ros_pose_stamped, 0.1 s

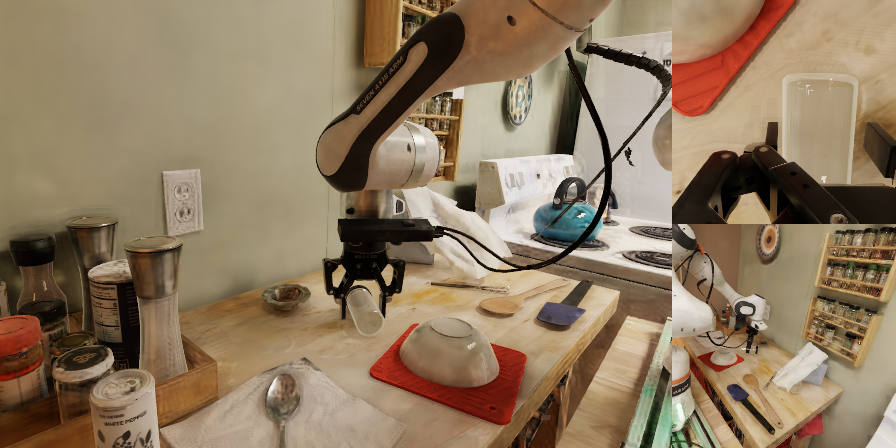R 458 240 22, -7 6 -100, 62 79 1, 66. Camera 51 752 336, 66 -71 -23, -73 -69 3
pose: {position: {x: 0.4581, y: 0.2403, z: 0.0224}, orientation: {x: -0.327, y: -0.944, z: -0.019, w: 0.043}}
gripper: {position: 0.0658}

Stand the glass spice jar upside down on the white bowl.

pose: {position: {x: 0.4492, y: 0.2277, z: 0.0225}, orientation: {x: -0.338, y: -0.938, z: 0.026, w: -0.071}}
gripper: {position: 0.0655}
